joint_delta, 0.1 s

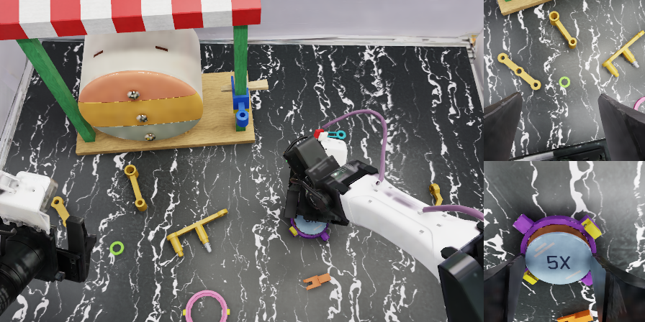R joints 34 100 61 -35 12 40, 288 -126 33, 35 -3 -94, -11 -99 -1, 67. L joints -1 32 55 -58 8 6, 173 278 238, 81 -16 -56, -20 -98 0, 78. Camera -7 10 853, 44 1 -90, 3 -100 0

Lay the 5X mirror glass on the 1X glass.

R505504488520507500459 L500500500500500500499
